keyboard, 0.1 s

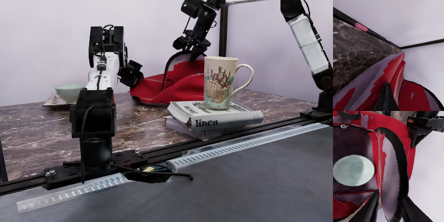R 87 86 1201, -37 86 35, -62 -50 60, 43. L -107 186 1274, 46 38 80, 46 -88 16, 0. Camera 269, 0 25 97, 100 1 0

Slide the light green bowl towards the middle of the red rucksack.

R> d2 f1 s2 x5
